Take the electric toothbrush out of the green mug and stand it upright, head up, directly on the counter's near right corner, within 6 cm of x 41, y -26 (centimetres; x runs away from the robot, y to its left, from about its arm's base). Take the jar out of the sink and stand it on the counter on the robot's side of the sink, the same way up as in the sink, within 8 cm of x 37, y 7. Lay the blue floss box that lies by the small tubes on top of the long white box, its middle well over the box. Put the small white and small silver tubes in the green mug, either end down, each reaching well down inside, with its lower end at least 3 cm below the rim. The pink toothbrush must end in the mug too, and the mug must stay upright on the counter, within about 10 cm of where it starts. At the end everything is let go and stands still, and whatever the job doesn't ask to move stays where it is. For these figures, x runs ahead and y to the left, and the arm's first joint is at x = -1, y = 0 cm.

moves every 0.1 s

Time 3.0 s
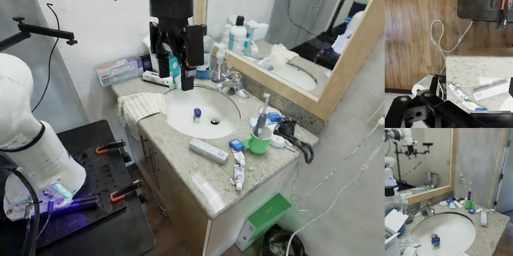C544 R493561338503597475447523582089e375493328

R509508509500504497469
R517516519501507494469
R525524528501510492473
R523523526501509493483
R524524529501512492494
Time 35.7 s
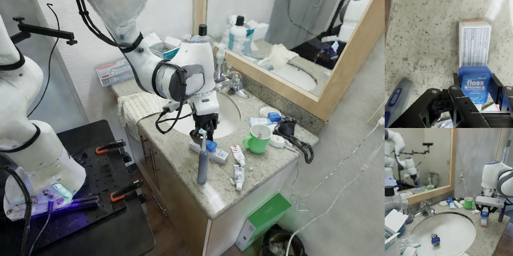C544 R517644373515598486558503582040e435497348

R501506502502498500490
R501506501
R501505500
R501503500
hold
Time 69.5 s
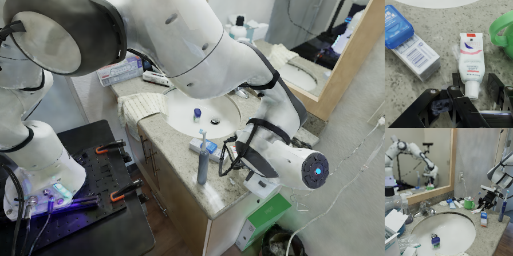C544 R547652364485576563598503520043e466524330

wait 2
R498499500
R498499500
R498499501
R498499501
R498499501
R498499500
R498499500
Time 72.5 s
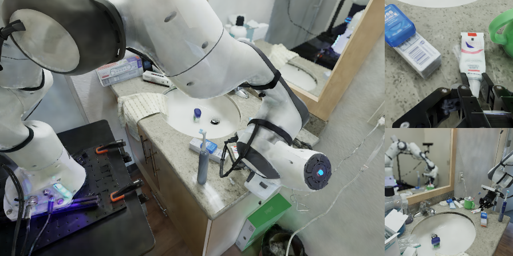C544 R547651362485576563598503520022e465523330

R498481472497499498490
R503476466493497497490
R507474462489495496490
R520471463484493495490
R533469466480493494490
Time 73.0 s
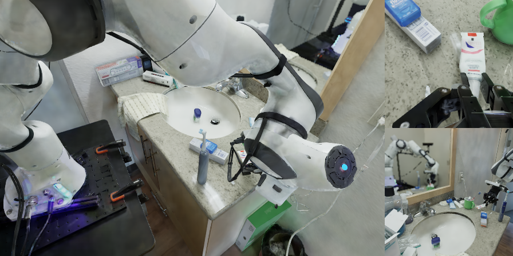C544 R551642350488583555597499523022e462519330

R543469477476493494490
R548471486475493494490
R549473497473493493490
R550474502473493493490
R547474507472493492490
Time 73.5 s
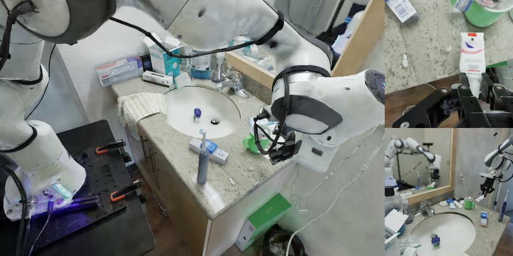C544 R567628347492596528594499533022e462518338

R545474510472494491490
R539473515472494490490
R535472519472494489490
R527470523472494488490
R519468526473493488490
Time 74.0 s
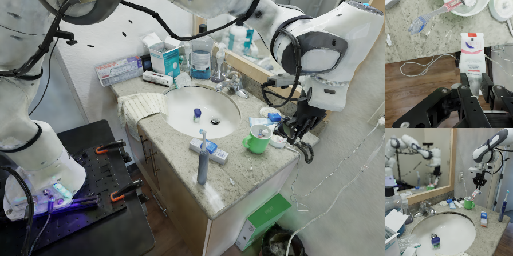C544 R578616356501600496591501542022e461517351

R508466529473493488490
R500464531473493487490
R491467530475494488490
R482471529477494489490
R479479522482495491490
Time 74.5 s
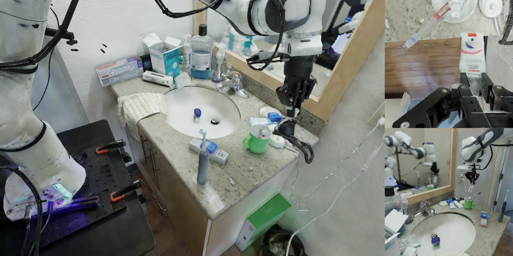C544 R577603371515593466587504549022e454513363

R473487520483495492490
R468494520483495492490
R466498521483495492490
R472500516488495494490
R478508510490496495490
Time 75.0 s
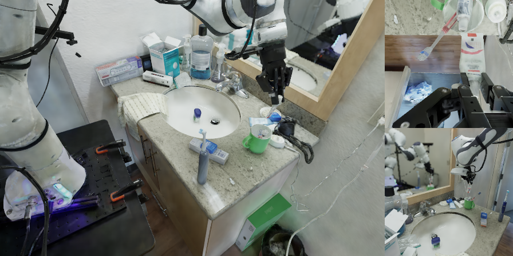C544 R568601380524584451585506552022e446509369

R485513503492497496490
R489517499493497496490
R492518501494497496490
R495516503495496496490
R497514505496496496490
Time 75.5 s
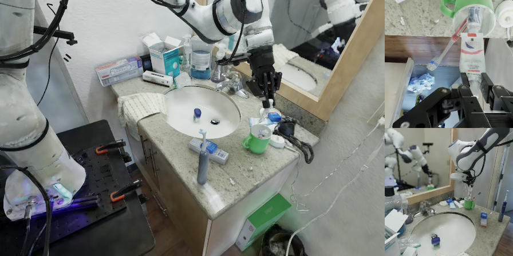C544 R563605381525580445585509552022e444508371

R499513505497496496490
R500513505497496497490
R501514505497496497490
R502514505497496496490
R504512505497496496490
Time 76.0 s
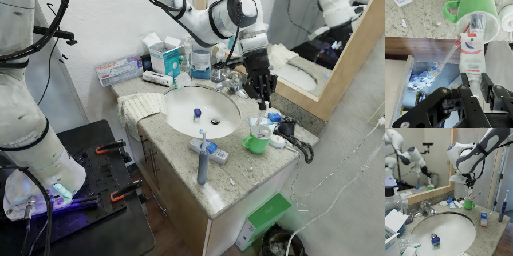C544 R561608381526578443585509552022e444508372

R505510505498496497490
R505508504498496497490
R506507504499496497490
R506506504499496497490
R506506504499496497490
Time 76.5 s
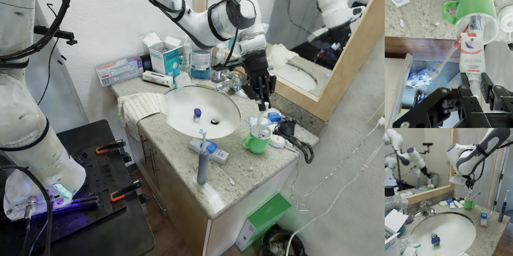C544 R562609382528577443584508553022e444509372

R504506503499497498490
R502505502
R501503501
hold
hold
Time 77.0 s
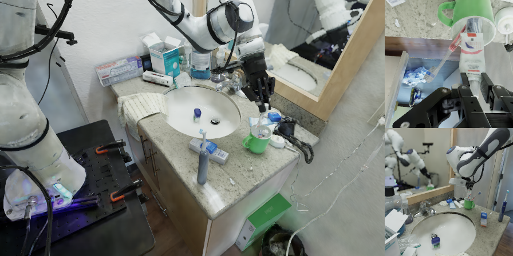C544 R562611382531576443583508555022e444509373

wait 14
R499513502
R499525502501501500490
R498534503
R498531503
R499531502
R499527502501501500490
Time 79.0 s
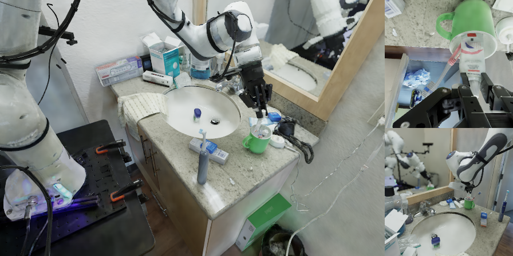C544 R562618383530577443584507554021e446511375

R500525502
R499523502
R499520501
R500519501
R500518501501501500490
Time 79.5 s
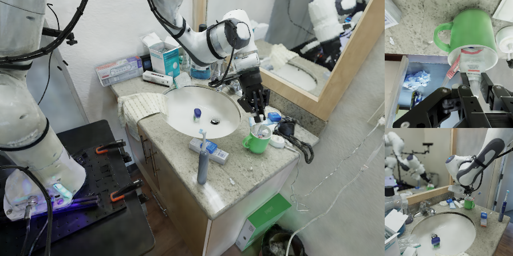C544 R561623384530577444584507554021e447514376

R500518501
R500517501
R500515500
R500512500
R500509500
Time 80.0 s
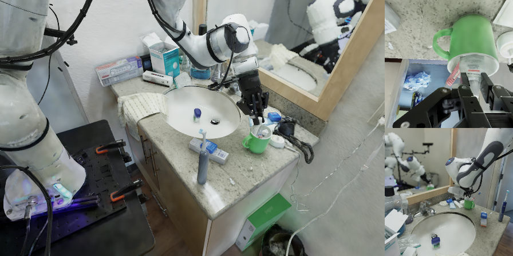C544 R561626384530577444584507554021e448515377

R500508500
R500508500
R500507500
R500506499
R501503499
